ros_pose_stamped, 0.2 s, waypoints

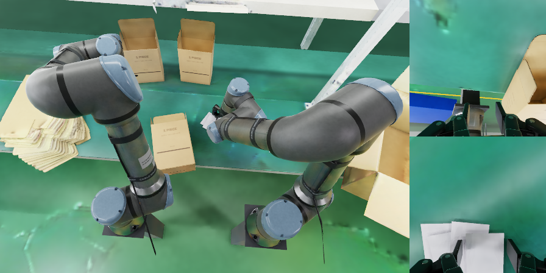R 460 -92 18, 8 10 -99, -53 -84 -13, 64. L 415 343 118, -68 -18 -71, 26 -97 0, 40. Camera -120 -22 955, 47 1 -88, 7 -100 2
right_pose: {position: {x: 0.4602, y: -0.0918, z: 0.0177}, orientation: {x: -0.958, y: 0.279, z: -0.022, w: 0.060}}
right_gripper: {position: 0.0636}
left_pose: {position: {x: 0.4154, y: 0.3430, z: 0.1177}, orientation: {x: 0.916, y: 0.122, z: -0.378, w: 0.050}}
left_gripper: {position: 0.0401}

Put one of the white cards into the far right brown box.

right_pose: {position: {x: 0.4593, y: -0.0915, z: 0.0151}, orientation: {x: -0.958, y: 0.279, z: -0.022, w: 0.059}}
right_gripper: {position: 0.0637}
left_pose: {position: {x: 0.4155, y: 0.3430, z: 0.1178}, orientation: {x: 0.916, y: 0.123, z: -0.378, w: 0.050}}
